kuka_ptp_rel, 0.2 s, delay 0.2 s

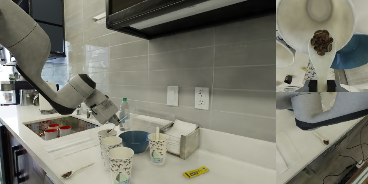R joints 39 20 -22 -111 -51 132 -28, 642 122 162, 42 -58 -70, 81 59 0, 12. Camera 180 -421 367, 74 67 -9, 67 -74 0

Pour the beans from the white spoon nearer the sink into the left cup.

PTP_REL {A1 2.97, A2 0.99, A3 -0.66, A4 -0.37, A5 -5.42, A6 -4.76, A7 5.12}
GRIP(8.7)
